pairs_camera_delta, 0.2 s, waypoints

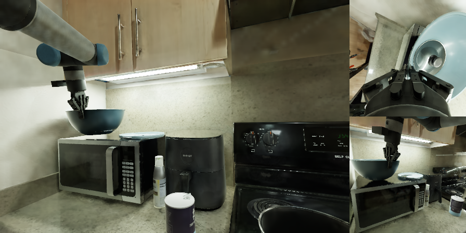R -428 -10 780, 4 97 26, 4 -26 97, 7. Camera 326, -3 -100 0

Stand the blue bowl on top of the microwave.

position x=+0 y=+4 z=-1 grip=-7
